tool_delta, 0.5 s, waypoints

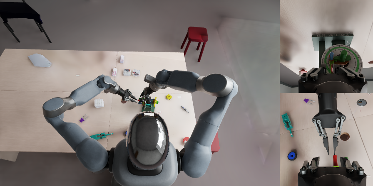R 15 1039 579, -47 89 -1, 19 11 97, 53. L -16 1084 588, 74 66 -13, 20 -5 98, 17. Camera 1247, 1 85 52, 100 -1 0

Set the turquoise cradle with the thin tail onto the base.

R516447550498520497501 L468496438499488498499
